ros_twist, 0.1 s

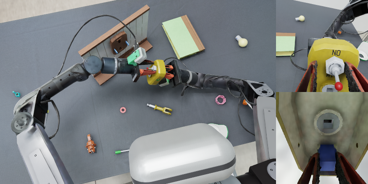R 444 -101 221, 17 78 60, -98 12 13, 18. L 454 -63 235, -14 -92 -36, -98 8 19, 33. Camera 164 69 1029, 26 -7 -96, -25 -97 0

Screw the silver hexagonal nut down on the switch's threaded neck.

right_twist: {linear: {x: -0.001, y: 0.003, z: -0.003}, angular: {x: 0.00, y: 0.00, z: 0.00}}
right_gripper: {position: 0.000}
left_twist: {linear: {x: 0.004, y: 0.017, z: 0.002}, angular: {x: 0.03, y: 0.13, z: 0.15}}
left_gripper: {position: 0.034}
